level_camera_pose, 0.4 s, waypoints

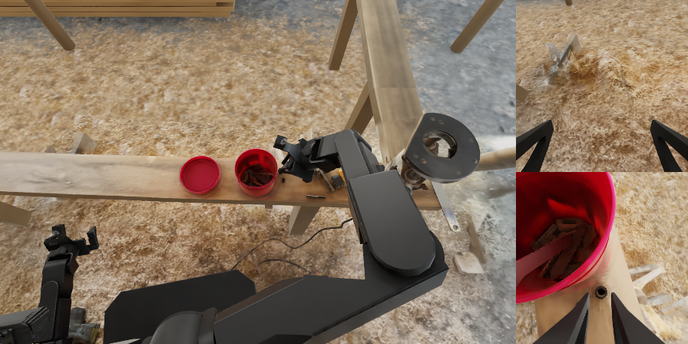R 58 687 326, -57 80 16, 29 1 96, 22. L -664 934 197, -24 56 79, 97 14 19, 99. Base. Camera 732, -2 91 41, 100 3 0
R515672331443580516529501596022 L334733299476556579597514519099 B500500500

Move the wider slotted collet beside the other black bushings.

R515676333444581518530500595022
